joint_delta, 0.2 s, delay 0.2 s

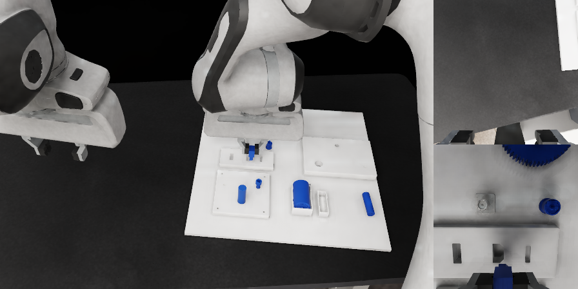R joints 21 30 -8 -124 13 144 58, 508 -124 51, -17 3 -99, -16 -99 0, 12. L joints -4 -31 -6 -163 -4 132 53, 332 191 257, 0 0 -100, -26 -97 0, 43. Camera -121 3 710, 70 -6 -71, -8 -100 0

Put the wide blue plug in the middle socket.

R495527506521507507504488 L500500500500500500500501
